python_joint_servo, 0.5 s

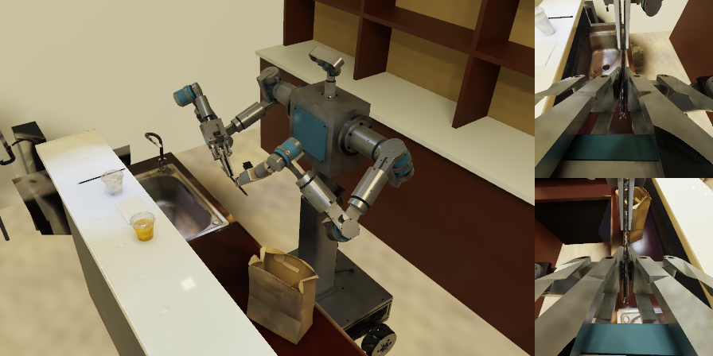R joints 159 -90 -89 -82 63 125 -37, 424 -50 359, 5 74 -67, 100 -7 0, 5. L joints -149 -76 133 -102 -83 86 23, 430 28 356, -5 -74 -67, -100 8 -1, 4. Torso joints 28. Base. Camera 1169 1315 1393, -46 -68 -56, -83 56 0
right.servo_j([2.780, -1.563, -1.552, -1.425, 1.103, 2.188, -0.638])
right.gripper.move(0.005)
left.servo_j([-2.606, -1.329, 2.314, -1.773, -1.446, 1.502, 0.405])
left.gripper.move(0.004)
torso.move(0.028)
base.move(0.000, 0.000, 0.000)

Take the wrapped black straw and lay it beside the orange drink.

right.servo_j([2.787, -1.560, -1.541, -1.436, 1.105, 2.203, -0.618])
right.gripper.move(0.039)
left.gripper.move(0.000)
